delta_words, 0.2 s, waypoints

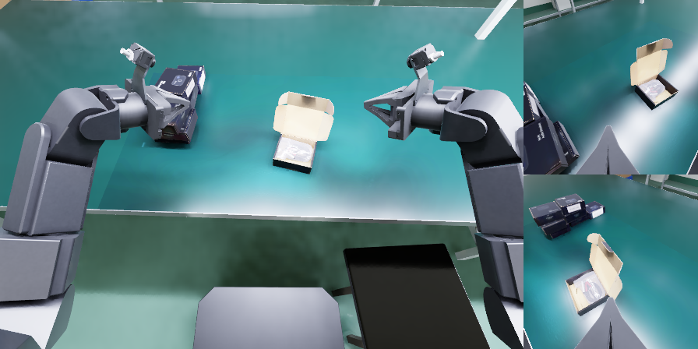R 218 338 356, -62 47 63, 71 0 70, 0. L -157 337 358, 63 46 62, 70 0 -71, 0. Base. Camera 561, 0 87 50, 100 0 0

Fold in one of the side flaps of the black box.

R right 0 tipnear 1 cw 1 L up 1 tipright 1 B510500500
